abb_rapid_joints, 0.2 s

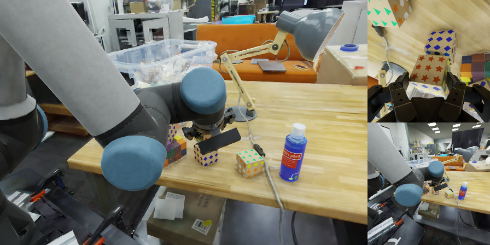R joints -237 -71 134 -161 -46 76, 495 -195 120, 63 31 -71, -66 69 -29, 61. Camera 4 -464 458, 71 52 -48, 56 -82 -6
MoveAbsJ [-236.8,-71.0,134.4,-160.6,-45.6,75.8], vmax, fine, tool0;
g_MoveTo 60.6;

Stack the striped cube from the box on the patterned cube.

MoveAbsJ [-237.4,-70.4,135.5,-162.8,-45.0,76.8], vmax, fine, tool0;
g_MoveTo 21.0;
